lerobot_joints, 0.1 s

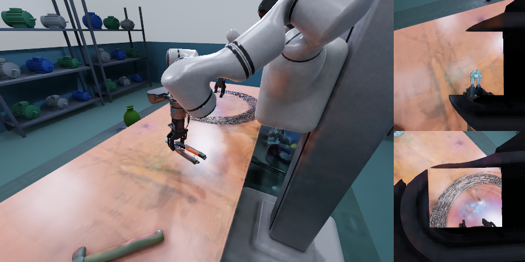R joints 26 91 -75 -90 -138 -109 137, 354 -361 132, 17 1 -98, 76 -64 13, 62. L joints -42 -94 116 94 129 94 -214, 337 172 79, 13 -5 -99, -29 -96 1, 44. Camera 29 631 472, 37 -77 -52, -90 -43 0
{"right_j1.pos": 26.4, "right_j2.pos": 91.1, "right_j3.pos": -74.9, "right_j4.pos": -89.9, "right_j5.pos": -138.1, "right_j6.pos": -109.2, "right_j7.pos": 136.8, "right_grip.pos": 100, "left_j1.pos": -42.0, "left_j2.pos": -94.4, "left_j3.pos": 116.0, "left_j4.pos": 93.9, "left_j5.pos": 129.3, "left_j6.pos": 93.8, "left_j7.pos": -214.4, "left_grip.pos": 71}

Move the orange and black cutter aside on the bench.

{"right_j1.pos": 26.4, "right_j2.pos": 91.1, "right_j3.pos": -74.9, "right_j4.pos": -89.9, "right_j5.pos": -138.1, "right_j6.pos": -109.2, "right_j7.pos": 136.8, "right_grip.pos": 100, "left_j1.pos": -38.5, "left_j2.pos": -90.9, "left_j3.pos": 113.6, "left_j4.pos": 93.0, "left_j5.pos": 128.7, "left_j6.pos": 92.6, "left_j7.pos": -213.9, "left_grip.pos": 0}
